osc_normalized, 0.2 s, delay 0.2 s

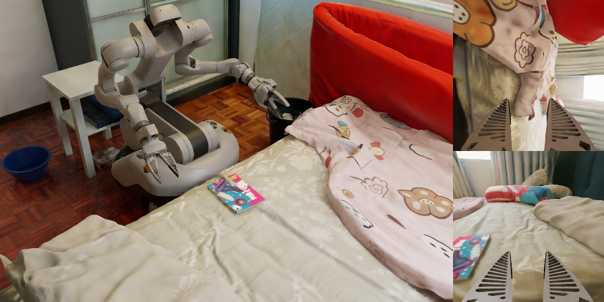R 437 -314 518, 91 -17 -39, -18 -98 0, 66. L 341 463 485, 94 1 -35, 35 0 94, 77. Camera 1585 -1026 1550, -62 55 -56, 66 75 0

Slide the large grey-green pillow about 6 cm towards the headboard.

[0.314, -0.144, -0.045, -0.003, 0.004, -0.133, 0.68, -0.058, -0.022, 0.071, 0.001, -0.004, -0.002, -0.66]
